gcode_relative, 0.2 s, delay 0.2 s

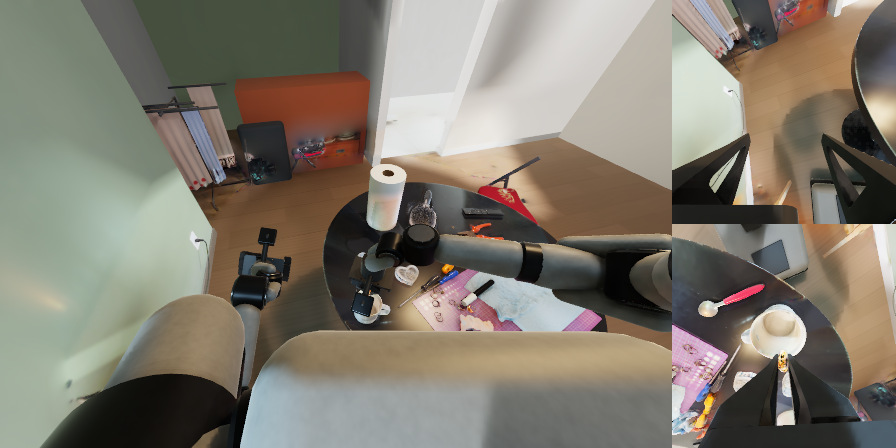R 358 -22 109, -1 0 -100, 34 94 0, 12. L 457 269 105, 76 14 -64, 0 -98 -21, 89. Base. Camera 62 61 668, 70 1 -72, 1 -100 -1

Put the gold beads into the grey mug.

T1 G91 G1 X-4.3 Y-0.8 Z-4.0 A-0.3 B0.3 C0.2 S6.3
T2 G91 G1 X0.0 Y0.0 Z0.0 A0.0 B0.0 C0.0 S89.1
